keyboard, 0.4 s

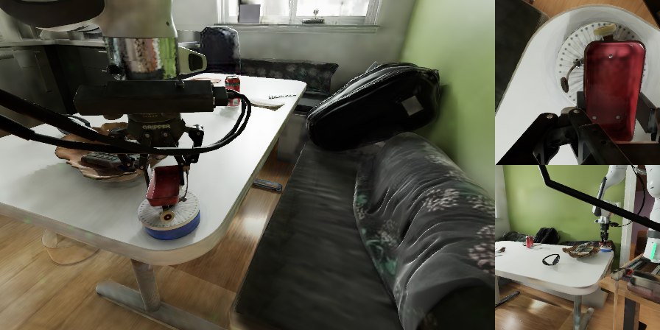R -134 232 346, 0 100 -1, -98 0 -19, 50. Camera 307, 1 50 87, 100 -3 0

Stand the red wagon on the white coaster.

> x40
